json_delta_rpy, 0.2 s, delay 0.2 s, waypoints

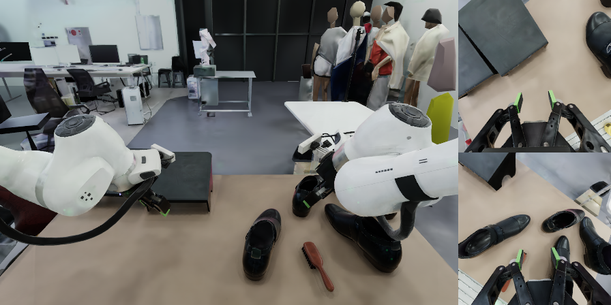R 475 -243 163, 47 20 -86, 62 -77 16, 62. L 463 203 133, 43 -18 -88, -50 -86 -7, 60. Camera -100 -15 591, 89 2 -45, 2 -100 -1

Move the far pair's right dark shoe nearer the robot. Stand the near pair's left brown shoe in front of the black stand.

{"right": {"position": {"x": 51.5, "y": -89.2, "z": 10.0}, "rotation": {"roll": 1.0, "pitch": 3.9, "yaw": 0.6}, "grip": 0.45}, "left": {"position": {"x": -18.3, "y": -100.3, "z": 20.0}, "rotation": {"roll": 0.4, "pitch": 2.9, "yaw": 1.9}, "grip": 0.45}}
